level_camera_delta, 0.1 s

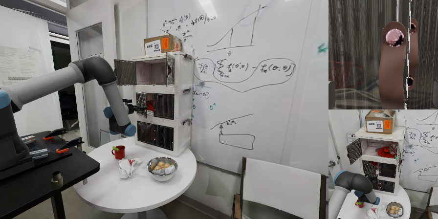R -171 200 1072, 69 1 73, 73 0 -69, 85. Camera 609, 0 20 98, 100 0 0

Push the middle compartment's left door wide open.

R503494515502467500501
